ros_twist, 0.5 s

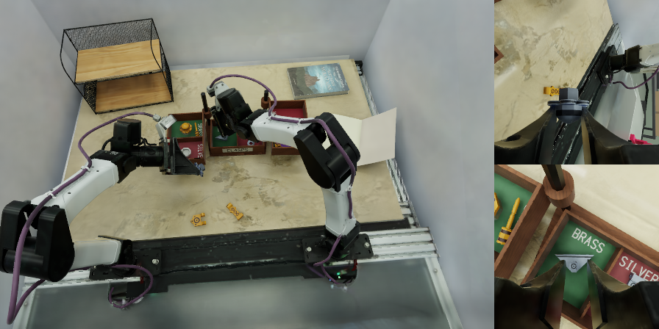R 420 7 86, 66 39 -64, 49 -87 -2, 26. L 224 93 157, 15 -90 -40, -43 -42 80, 27. Camera -166 -35 902, 47 -3 -88, -8 -100 -1

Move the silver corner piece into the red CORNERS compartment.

right_twist: {linear: {x: 0.000, y: 0.000, z: 0.000}, angular: {x: 0.00, y: 0.00, z: 0.00}}
right_gripper: {position: 0.026}
left_twist: {linear: {x: 0.036, y: 0.016, z: 0.000}, angular: {x: 0.13, y: 0.57, z: 0.37}}
left_gripper: {position: 0.000}
